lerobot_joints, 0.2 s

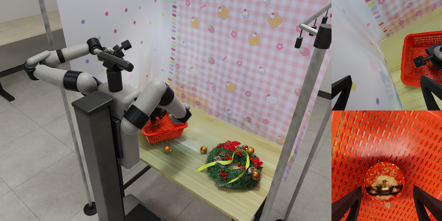R joints -38 2 -71 -91 -7 75 -41, 379 131 41, 7 16 -98, 100 -7 6, 65. L joints -136 109 -103 -142 83 54 7, 274 255 446, 80 3 -60, -29 -86 -43, 89. Camera -653 -834 1085, 63 54 -56, 65 -76 0
{"right_j1.pos": -37.5, "right_j2.pos": 1.8, "right_j3.pos": -70.8, "right_j4.pos": -91.0, "right_j5.pos": -6.7, "right_j6.pos": 75.4, "right_j7.pos": -41.2, "right_grip.pos": 72, "left_j1.pos": -135.9, "left_j2.pos": 108.5, "left_j3.pos": -102.8, "left_j4.pos": -142.1, "left_j5.pos": 82.8, "left_j6.pos": 54.1, "left_j7.pos": 7.1, "left_grip.pos": 99}

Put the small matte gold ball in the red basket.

{"right_j1.pos": -41.0, "right_j2.pos": 3.5, "right_j3.pos": -70.6, "right_j4.pos": -96.6, "right_j5.pos": -4.7, "right_j6.pos": 79.5, "right_j7.pos": -42.8, "right_grip.pos": 73, "left_j1.pos": -135.9, "left_j2.pos": 108.5, "left_j3.pos": -102.8, "left_j4.pos": -142.1, "left_j5.pos": 82.8, "left_j6.pos": 54.1, "left_j7.pos": 7.1, "left_grip.pos": 99}
